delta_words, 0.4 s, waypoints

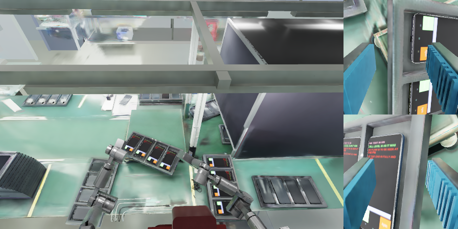R 82 1051 613, -36 72 60, 78 58 -22, 39. L -311 1039 637, -4 88 48, 34 -44 83, 40. Camera 1220, 1 72 69, 100 -2 0

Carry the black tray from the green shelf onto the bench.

R right 2 down 34 away 26 tipaway 2 cw 10 tipright 7 close 2 L right 21 down 43 away 13 tipnear 10 cw 4 tipright 3 close 1
